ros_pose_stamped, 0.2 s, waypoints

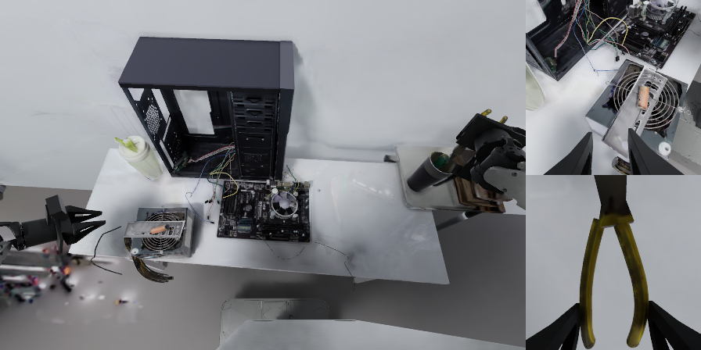R 534 -462 375, 77 -49 -41, 54 84 -1, 53. L 358 483 214, 43 -70 -57, -85 -52 0, 28. Base. Head 0 64. Camera 160 62 864, 45 0 -89, 0 -100 0
right_pose: {position: {x: 0.5341, y: -0.4622, z: 0.3745}, orientation: {x: 0.232, y: 0.807, z: -0.154, w: 0.520}}
right_gripper: {position: 0.0526}
left_pose: {position: {x: 0.3579, y: 0.4827, z: 0.2141}, orientation: {x: 0.772, y: -0.433, z: 0.407, w: 0.225}}
left_gripper: {position: 0.0280}
base: {forward: 0.0000, left: 0.0000, turn_left: 0.000}
head: {pan: 0.000, tilt: 1.111}

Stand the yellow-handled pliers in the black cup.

right_pose: {position: {x: 0.5303, y: -0.4839, z: 0.3419}, orientation: {x: 0.232, y: 0.807, z: -0.154, w: 0.520}}
right_gripper: {position: 0.0124}
left_pose: {position: {x: 0.3583, y: 0.4829, z: 0.2141}, orientation: {x: 0.772, y: -0.432, z: 0.406, w: 0.228}}
left_gripper: {position: 0.0289}
head: {pan: 0.000, tilt: 1.103}
